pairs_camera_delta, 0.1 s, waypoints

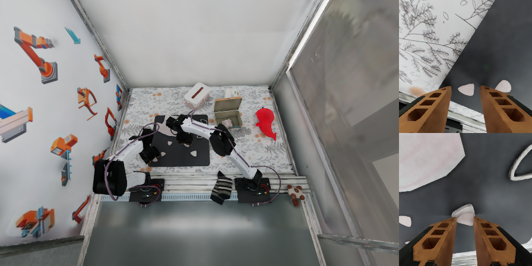R -86 68 1023, 5 50 86, 98 16 -14, 26. L -288 160 984, 2 48 87, 81 -52 27, 45. Camera 954, -2 -48 -88

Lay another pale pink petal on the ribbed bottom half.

R: position x=+1 y=-25 z=-29 rotation rx=+1.0 ry=-0.8 rz=+0.6 grip=-3 | L: position x=+0 y=+0 z=+0 rotation rx=-0.1 ry=-0.2 rz=+0.0 grip=-1
